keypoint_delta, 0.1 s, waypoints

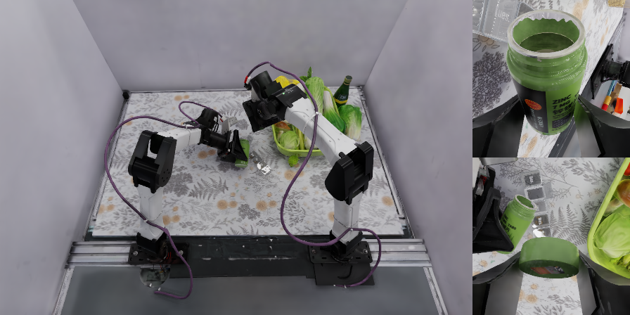R 60 736 583, -25 83 50, 90 0 44, 49. L -7 878 533, 84 54 -3, 52 -82 -23, 49. Camera 943, -3 85 52, 100 3 0

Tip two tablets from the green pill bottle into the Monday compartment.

R500500500537500519462500482 L500502500478533507523463487
